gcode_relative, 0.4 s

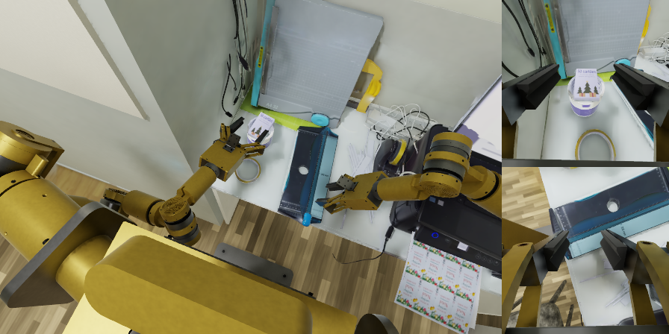R 329 -142 134, 10 37 -93, 96 -26 0, 45. L 437 126 187, 89 -16 -42, -17 -99 0, 72. Camera 18 -27 989, 34 13 -93, 36 -93 0

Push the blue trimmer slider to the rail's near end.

M2
